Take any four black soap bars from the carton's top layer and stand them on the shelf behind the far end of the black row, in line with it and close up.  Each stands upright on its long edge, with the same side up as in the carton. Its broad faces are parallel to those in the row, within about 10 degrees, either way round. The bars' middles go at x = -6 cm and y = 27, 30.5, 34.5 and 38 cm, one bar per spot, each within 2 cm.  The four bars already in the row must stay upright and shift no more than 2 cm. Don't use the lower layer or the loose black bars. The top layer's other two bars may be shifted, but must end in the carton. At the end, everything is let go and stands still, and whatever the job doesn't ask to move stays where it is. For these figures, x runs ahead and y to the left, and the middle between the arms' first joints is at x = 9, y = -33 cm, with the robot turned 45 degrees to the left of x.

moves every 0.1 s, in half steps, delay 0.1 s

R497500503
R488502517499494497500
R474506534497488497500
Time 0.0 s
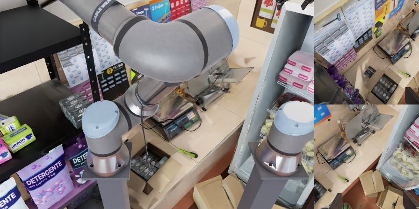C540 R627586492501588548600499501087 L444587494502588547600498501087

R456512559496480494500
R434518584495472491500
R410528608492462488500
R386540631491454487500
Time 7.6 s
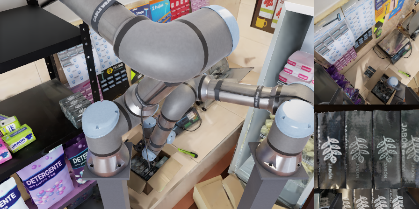C540 R488827503494599492422500563087 L444587494502588547600498501087

R493510490
R495508491
R495508491
R496506494
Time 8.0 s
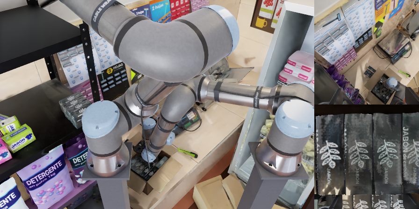C540 R487828502494599492422500563087 L444587494502588547600498501087

R496504494
R494502493
R494502493
R495502491
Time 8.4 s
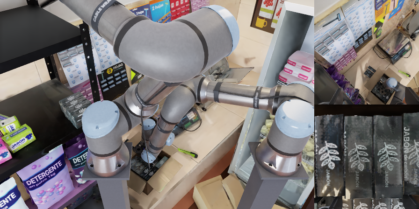C540 R486829501494599492422500563087 L444587494502588547600498501087

R495502491
R495500491
R494500493
R494500493
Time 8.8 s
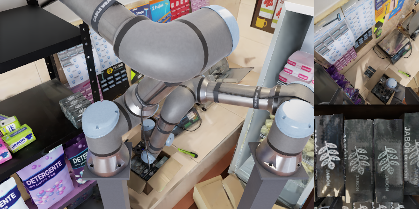C540 R486829501494600492422500563087 L444587494502588547600498501087

R494500493
R496500494
R496500494
R497500497
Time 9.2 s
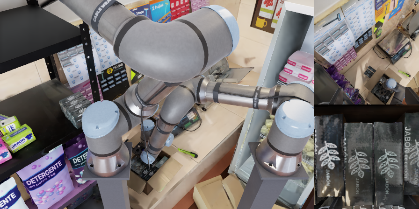C540 R485829500494600492422500563087 L444587494502588547600498501087

hold
hold
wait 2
R500500500498500499460
R500500500498500499460
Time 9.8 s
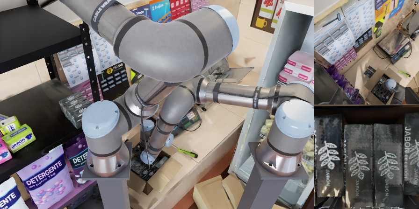C540 R485829500494600492422500563087 L444587494502588547600498501087

R500500500498500499460
hold
R502500501500500500460
R502500501500500500460
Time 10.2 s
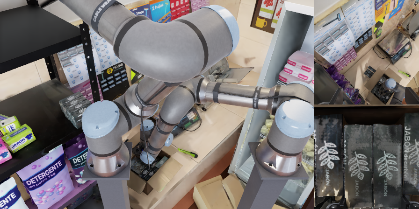C540 R485829499494599492422501563070 L444587494502588547600498501087

R502500501500500500460
R502500501500500500460
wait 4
R500494500
R500488500
R500488500
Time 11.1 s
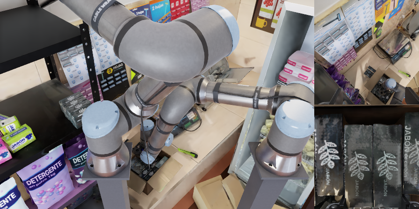C540 R485829499494599491422501563070 L444587494502588547600498501087

R497488501
R495488502
R495492502
R495494502
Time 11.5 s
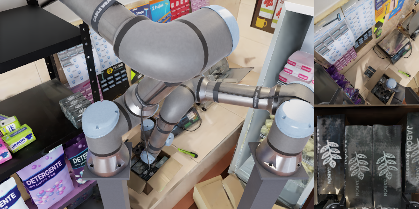C540 R486828499494599491422501563070 L444587494502588547600498501087

R495496502
R496498500
hold
hold
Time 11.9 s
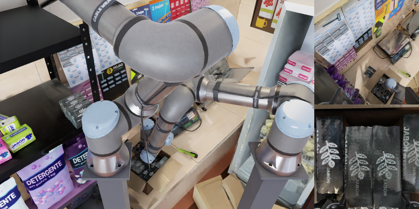C540 R485827499494599492422501563070 L444587494502588547600498501087

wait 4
R510504511
R529508533
R538512543
R537512539
R530510527
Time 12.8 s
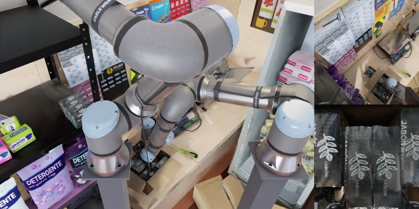C540 R486828502494599492422500563070 L444587494502588547600498501087

R519508515
R513506506
R510504502
R508504501
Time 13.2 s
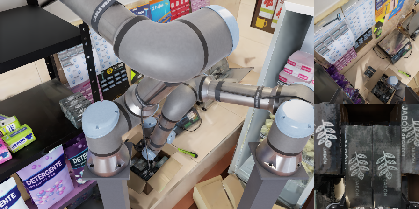C540 R488828505494599492422500563070 L444587494502588547600498501087

R507504499
R505504498
hold
hold
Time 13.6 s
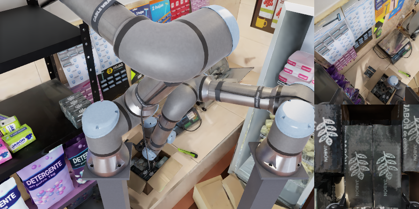C540 R489829505494599492422501563070 L444587494502588547600498501087

hold
hold
hold
R498500499500500500514
R498500499500500500513
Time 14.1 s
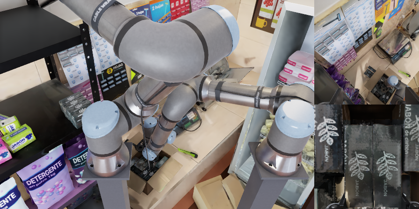C540 R489829505494599492422501563070 L444587494502588547600498501087

R495500496500500500513
R491500491500500500513
R490500489500500500509
R488500488
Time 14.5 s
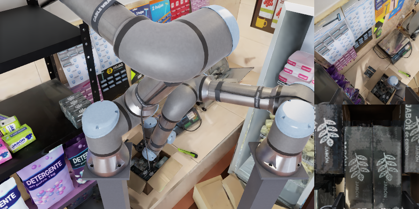C540 R489829504494599491422501563083 L444587494502588547600498501087

R488500488
R490500489
R490500489
R491500491
